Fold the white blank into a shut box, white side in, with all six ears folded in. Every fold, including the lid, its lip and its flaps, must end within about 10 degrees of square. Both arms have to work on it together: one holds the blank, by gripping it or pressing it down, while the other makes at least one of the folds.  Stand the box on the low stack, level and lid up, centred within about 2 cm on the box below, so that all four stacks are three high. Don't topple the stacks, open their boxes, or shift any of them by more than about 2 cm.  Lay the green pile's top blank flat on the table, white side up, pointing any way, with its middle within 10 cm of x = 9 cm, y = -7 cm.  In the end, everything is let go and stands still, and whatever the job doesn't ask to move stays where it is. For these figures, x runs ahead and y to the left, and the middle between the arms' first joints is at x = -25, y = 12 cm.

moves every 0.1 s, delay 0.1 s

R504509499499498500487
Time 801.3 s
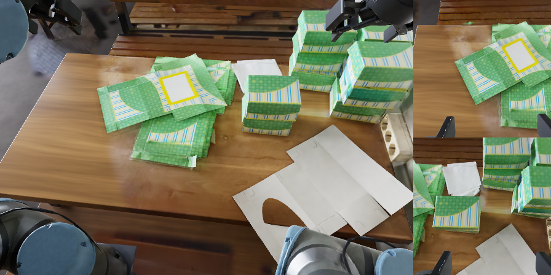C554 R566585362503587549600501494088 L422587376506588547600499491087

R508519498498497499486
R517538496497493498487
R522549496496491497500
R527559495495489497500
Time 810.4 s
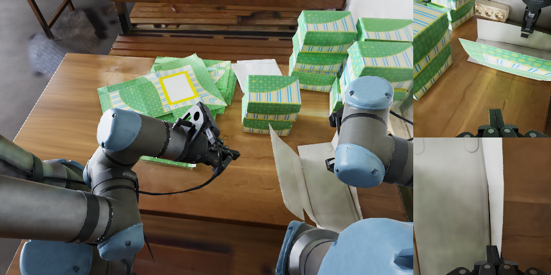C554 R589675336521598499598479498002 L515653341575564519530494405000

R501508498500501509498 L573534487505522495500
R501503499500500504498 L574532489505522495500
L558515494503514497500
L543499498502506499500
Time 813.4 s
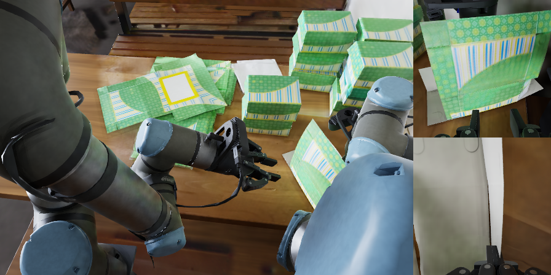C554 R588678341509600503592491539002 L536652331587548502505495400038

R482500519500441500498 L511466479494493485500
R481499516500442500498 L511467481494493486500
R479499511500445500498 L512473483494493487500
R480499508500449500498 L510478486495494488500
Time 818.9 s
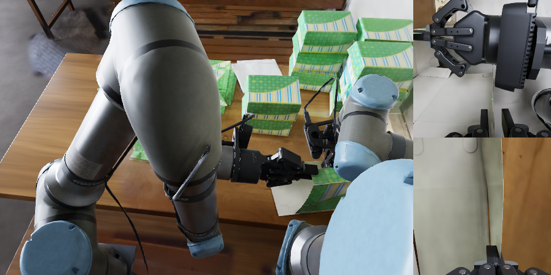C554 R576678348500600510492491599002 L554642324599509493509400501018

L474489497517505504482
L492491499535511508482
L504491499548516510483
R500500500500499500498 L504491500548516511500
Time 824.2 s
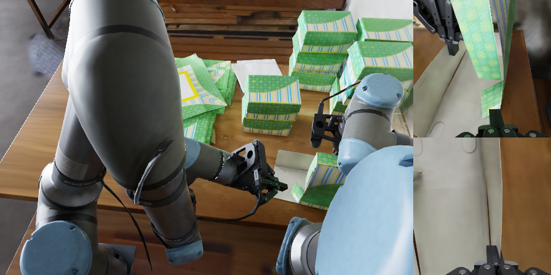C554 R580678348503600509530491595002 L543676329582557500500500400000

L526506509
L522504512
L518501512
L517500509
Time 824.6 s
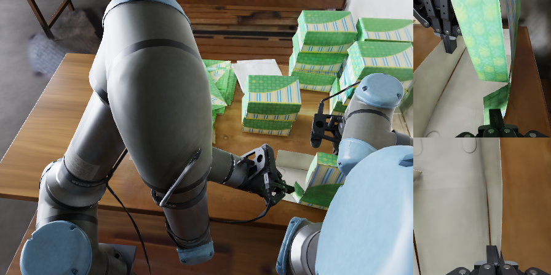C554 R581678348503600509530491595002 L550679332582558500500500400000

L514500505
L511501502
L505501500
L502501500
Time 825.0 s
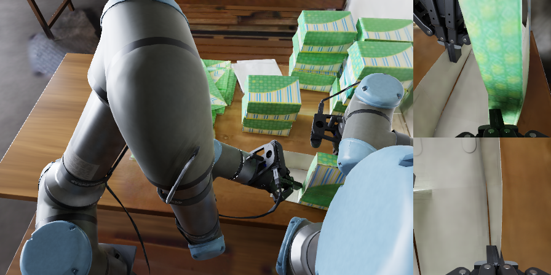C554 R581678348503600509530491595002 L555679334582557500500500400000

R498500500500496500498 L484480504
R496500501500492500498 L467459509
R494500501500487500498 L469445522
R493500502500485500498 L484450532
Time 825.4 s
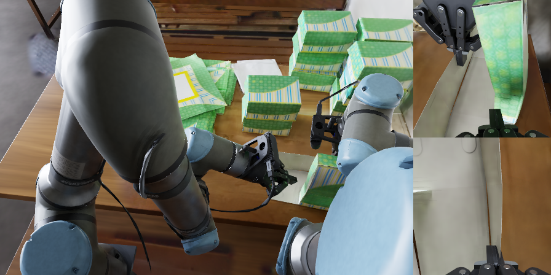C554 R580678348503600509524491597002 L549670336582558500500500400000

R496500501500489500498 L499469547
R498500501500495500498 L503485555
L502516556
L498535551
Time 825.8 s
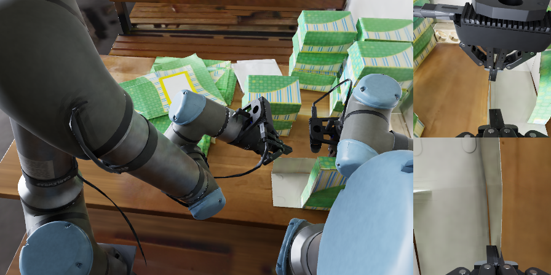C554 R578678348502600509513491599002 L547660350582558500500500400000

L495550526
L497549506
L495536478
L493522467
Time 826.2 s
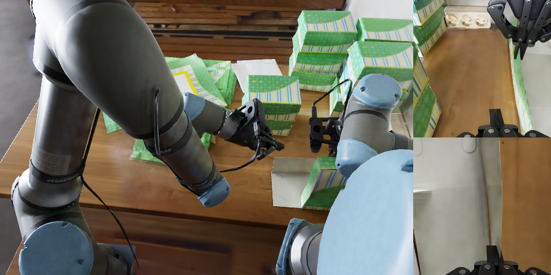C554 R578678348502600509513491599002 L546675361582557500500500400000

L495509463
L498508469
L505505474
L509504474
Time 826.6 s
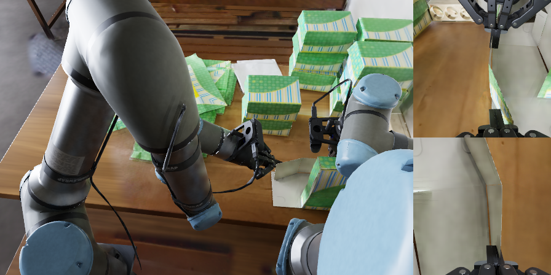C554 R578678348502600509513491599002 L545679349582557500500500400000

L515502477
L517502478
L519501483
L519501486
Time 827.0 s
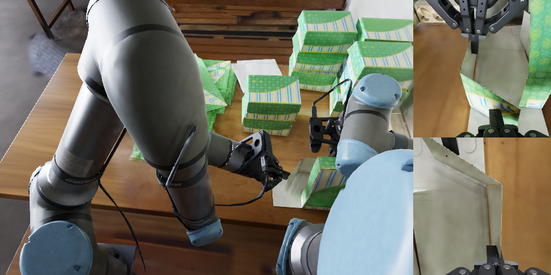C554 R578678348502600509513491599002 L550680341582558500500500400000

L514501492
L509502496
L503502499
L501502499
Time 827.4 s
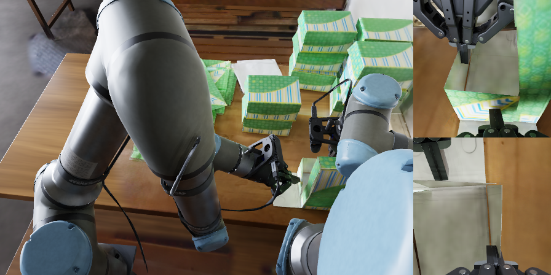C554 R578678348502600509513491599002 L555680338582557500500500400000

hold
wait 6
R501497500500500502498 L485486502
R502495500500500504498 L469473503
R504490499501500508498 L453467505
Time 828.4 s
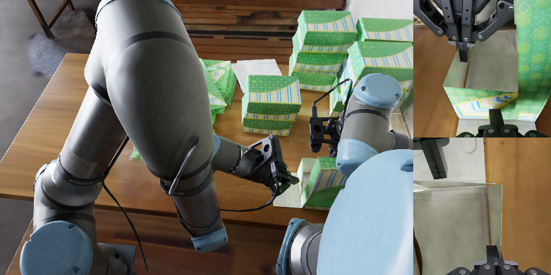C554 R578677348501600509513491599002 L552678338582558500500500400000

R505488499501500510498 L449472506
R506487499501500511498 L455494506
R505489500501500510498 L464510504
R504492500501500507498 L484530501
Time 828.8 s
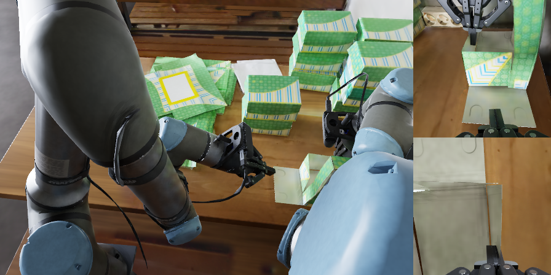C554 R580673348489599510514492599002 L535671340582558500500500400000

R503495500501500505498 L497535499
R501498500 L518529497
L528517496
L527497497
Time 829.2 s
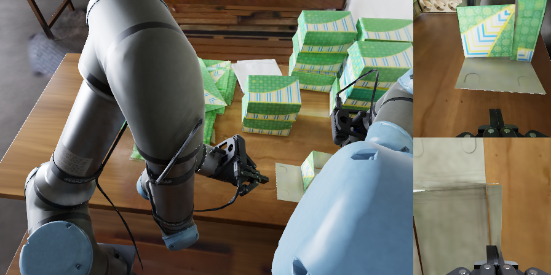C554 R581672348483598511514492599002 L535682340582558500500500400000

L516488499
L512474500
L515470499
L519471499
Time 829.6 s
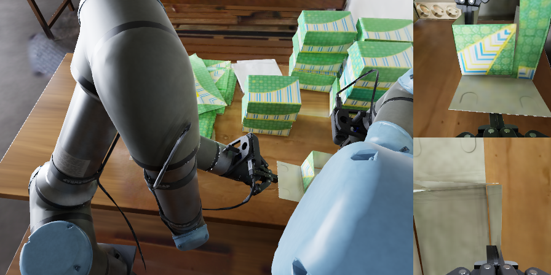C554 R581672348483598511514491599002 L542677339581558500500500400000

L521477499
L524484499
L526487498
L525492498
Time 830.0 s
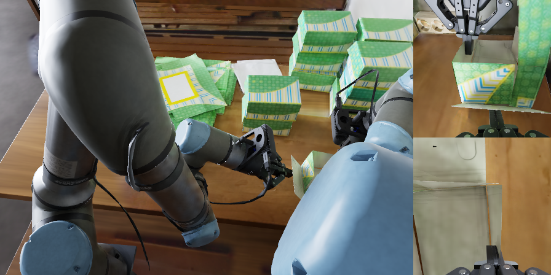C554 R581672348483598511514491599002 L550670338581558500500500400000

L523494498
L520497498
L519500498
L512501499
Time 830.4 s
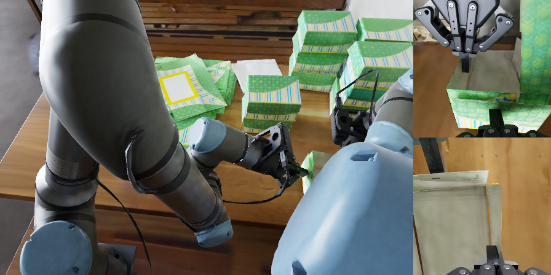C554 R581672348483598511514491599002 L558668338582558500500500400000

L505500500
R497506499499503496498 L481498503
R496510498498506491498 L462497506
R498517500497516486498 L445498506
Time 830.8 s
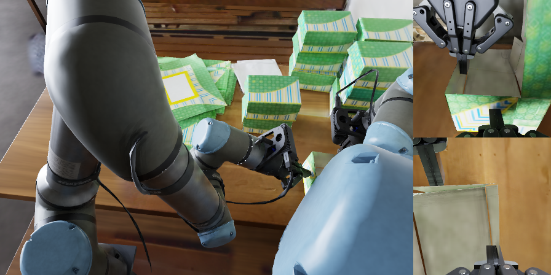C554 R581672348486598511516491598002 L556669338581558500500500400000

R501519502496524484498 L445499505
R505515503497535489498 L458490504
R509506502498540495498 L473479505
R512500501500546500498 L488474506
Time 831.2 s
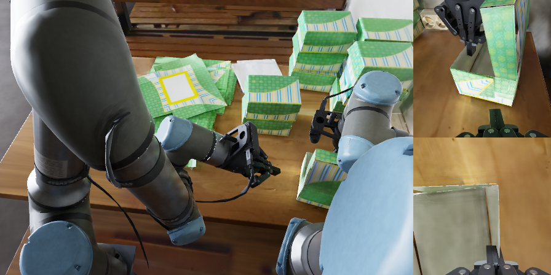C554 R581678349505600508539491592003 L539668339581558500500500400000

R512500498500548500498 L492478507
R509501496500549500498 L495485508
R507501495500548500498 L495489509
R503501495500543501498 L497496509
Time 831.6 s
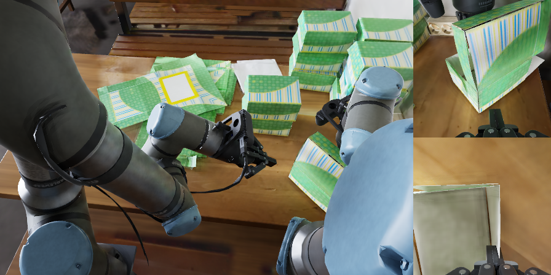C554 R585678348509600504588490547003 L536660342582558500500500400000

R502501496500539500498 L499498509
R499500498499530500498 L500500507
R498500499499523500498 L499501506
R498500499500511500498 L500501503
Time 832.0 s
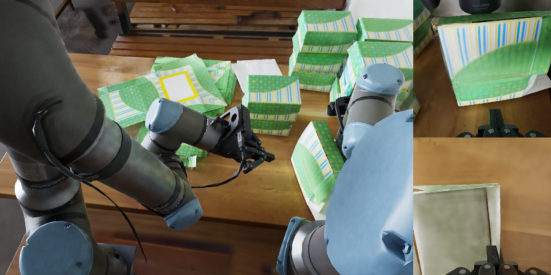C554 R586678347509600499600491503002 L535660344582558500500500400000

R499501499500505500498 L500500502
hold
hold
hold
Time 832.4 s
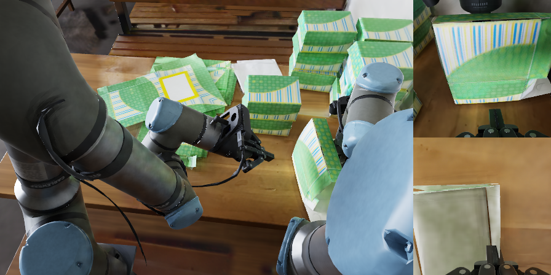C554 R585678347509600499599491496002 L535660345582558500500500400000

hold
R499501492500519500498 L511489507
R497500483500539500498 L522478514
R493500477500554500498 L528470517
R490500478500554500498 L526471514
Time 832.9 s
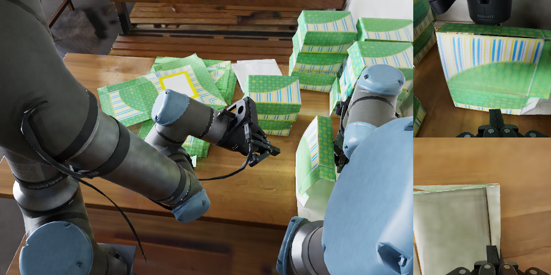C554 R585678344509600496594491467002 L540655348582558500500500400000

R486501482500554500498 L519472508
R484500484500554500498 L515472505
R481500487500554500498 L504472502
R479500489500554500498 L499472503
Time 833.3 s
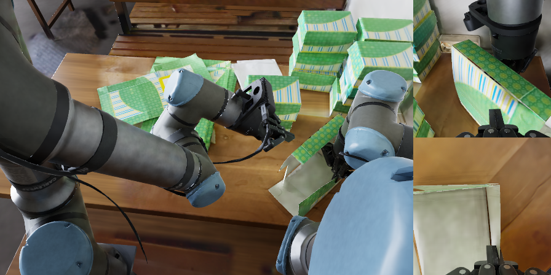C554 R580678337504600491552490415002 L546646351582558500500500400000

R477500494500554500498 L490472507
R477500497500554500498 L486472512
R485500499500534500498 L501489508
R494501499500515500498 L520507501
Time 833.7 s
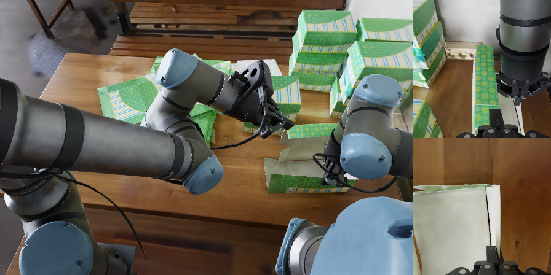C554 R572678335498600491488490401002 L543636354582558500500500400000

L523526500
L510530504
L501530506
L500529504
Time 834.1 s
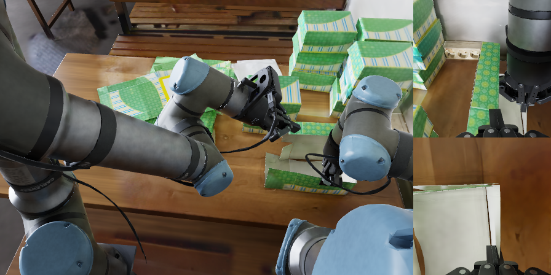C554 R571678335497600491482491402002 L549643355582557500500500400000

L502522502
L503517501
L507509500
L510505499
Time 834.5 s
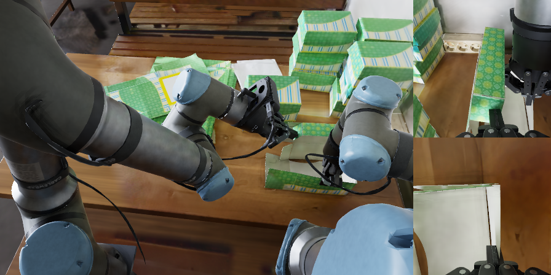C554 R571678335497600491482491402002 L550651356582558500500500400000

L509501499
L505500499
R502500500500494500498 L482500495
R505500499500488500498 L462500491
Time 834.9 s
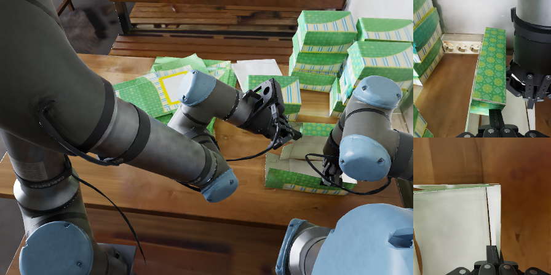C554 R572678335497600491482491402002 L552651355582558500500500400000

R508500499500481500498 L451508492
R509499500500479500498 L457518497
R506499500500486500498 L475517500
R503499501500494500498 L489509500
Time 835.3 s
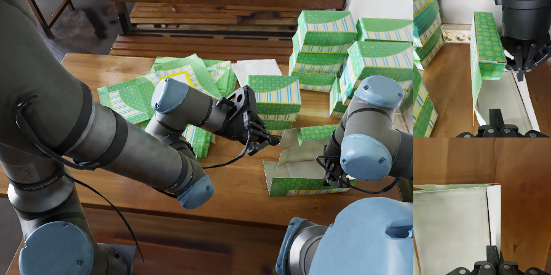C554 R574678335499600491504491401002 L537655353582558500500500400000

hold
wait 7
R503500500500491500498 L494515513
R507500501500482500498 L489530526
R507500501500484500498 L506535527
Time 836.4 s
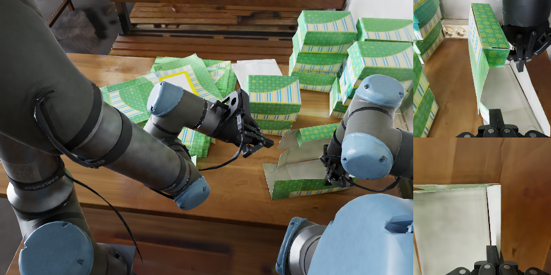C554 R575678335500600491512491401002 L534659355582558500500500400000

R504500501500494500498 L528527516
L533517494
L523512481
L510507475
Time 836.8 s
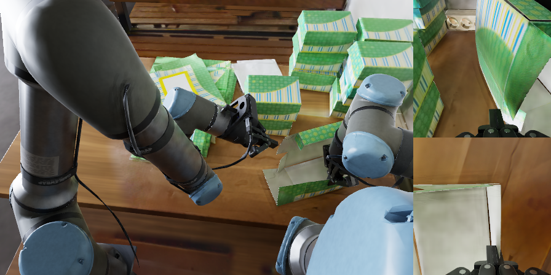C554 R576678335501600490522490403002 L541669359582558500500500400000

L505506481
L505503485
L509500486
L514498488
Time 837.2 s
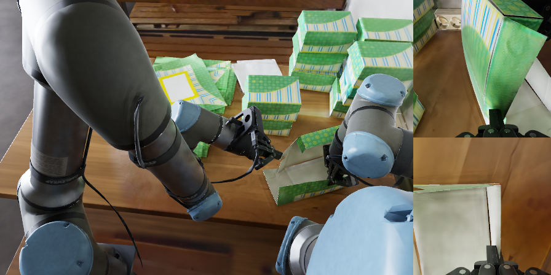C554 R576678335501600490522490403002 L544670353582558500500500400000

L515497490
L515496495
L512497497
L507498500
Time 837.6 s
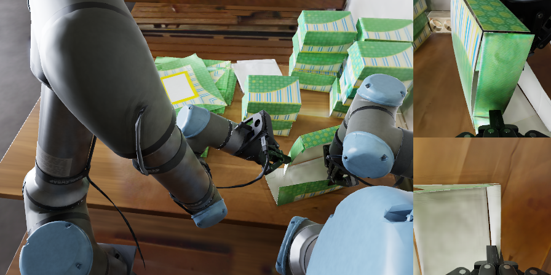C554 R576678335501600490522490403002 L549670349582558500500500400000

L503499499
L482498499
L463497497
L460515509
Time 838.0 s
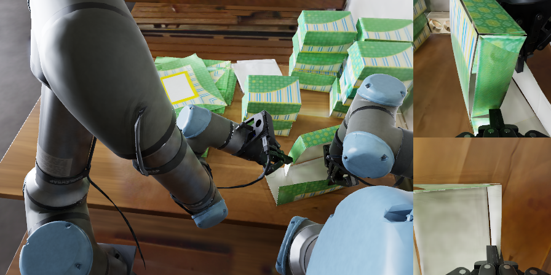C554 R576678335501600491522491403002 L549670348582558500500500400000

L473534521
L498535517
L515519504
L526503491
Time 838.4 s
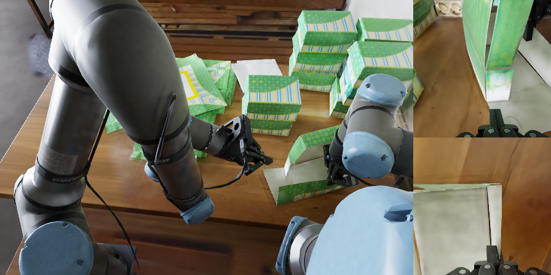C554 R576678335501600491522491403002 L538679353582558500500500400000

L524501488
L520498488
L518499492
L514499497
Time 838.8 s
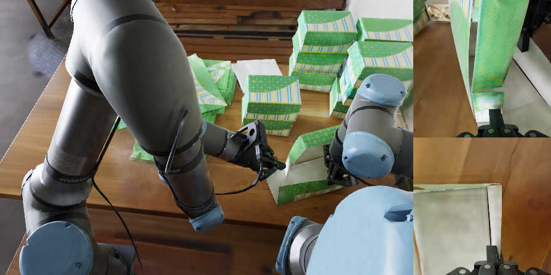C554 R576678335501600491522491403002 L547680349582558500500500400000

L511500499
L506500500
L502500500
R498500500500504500498 L483481495
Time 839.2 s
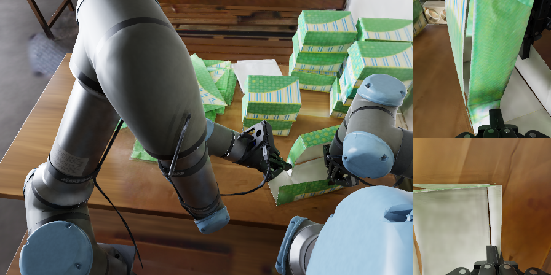C554 R576678335501600491522491403002 L551679349582558500500500400000

R497500500500508500498 L466462490
R494500499500513500498 L467449478
R494500499500515500498 L482451470
R495500499500510500498 L498469454
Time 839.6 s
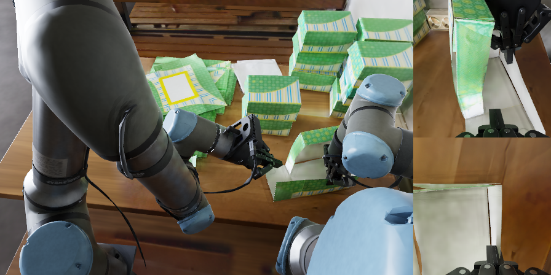C554 R575678335500600490511491401002 L541667343582558500500500400000

R498500499500504500498 L503484445
L506504452
L506511468
L503528491
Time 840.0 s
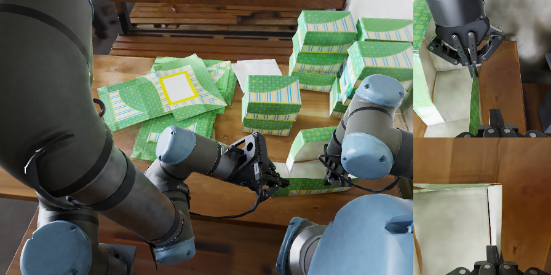C554 R574678335499600490505491401002 L542662326582558500500500400000

L501540501
L498537519
L498525529
L499513533
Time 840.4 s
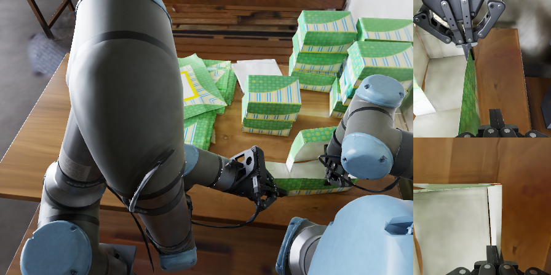C554 R574678335499600491505491401002 L542674328582558500500500400000

L500513529
L506511525
L510510525
L516508522
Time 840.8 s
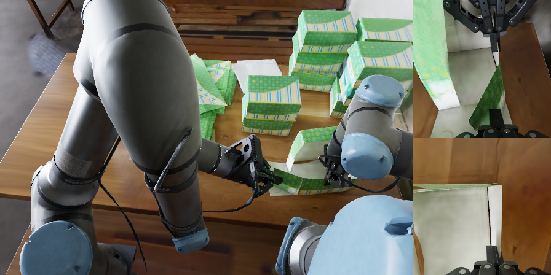C554 R574678335499600491505491401002 L543679339582558500500500400000

L518506520
L521504515
L520503512
L515502507
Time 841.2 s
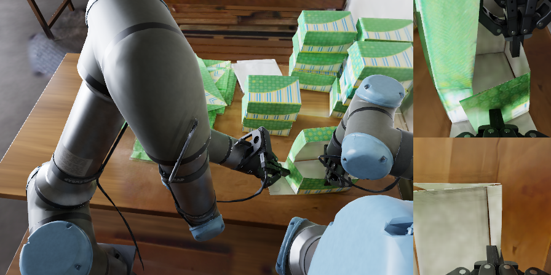C554 R574678335499600490505491401002 L550681345582558500500500400000

L509501504
L503500501
hold
hold
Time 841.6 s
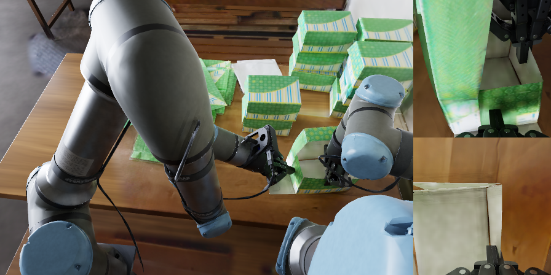C554 R574678335499600490505491401002 L553681347582558500500500400000

hold
R501499500500500503498 L479487493
R502497501499500506498 L458474486
R505493501499500511498 L444467486
R507491501499500514498 L447471491
R508490501499500515498 L457491496
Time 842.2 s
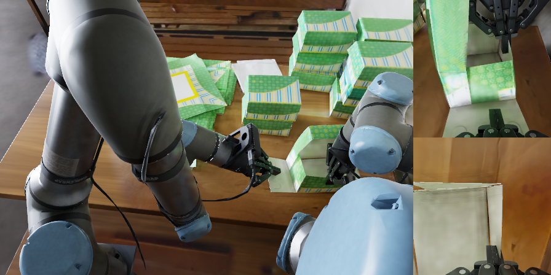C554 R575676335490599489506490401003 L539673342581558500500500400000

R508491501499500514498 L465508496
R505494501499500510498 L487522498
R504497501499500506498 L500525499
R501499501 L520519502
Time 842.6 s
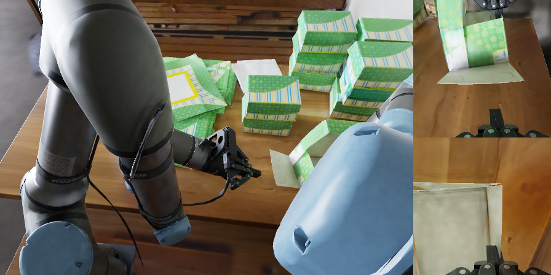C554 R577674335475596488507490401002 L528676341582558500500500400000

L529513503
L527497503
L518489502
L513476503
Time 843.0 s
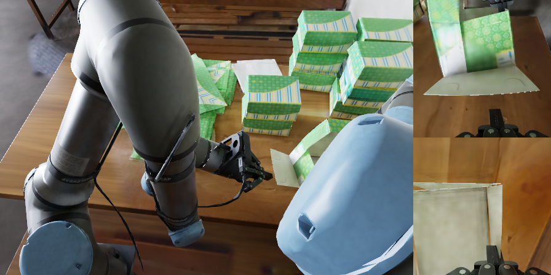C554 R578673335474596488508489401002 L537680342582558500500500400000

L517472504
L520473505
L522479504
L525486504
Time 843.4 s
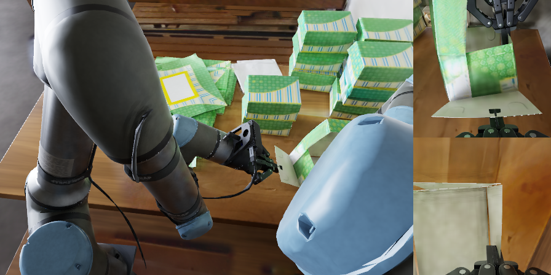C554 R578673335474596488508489401002 L542672343581558500500500400000

L526489504
L526493504
L523495503
L520498503
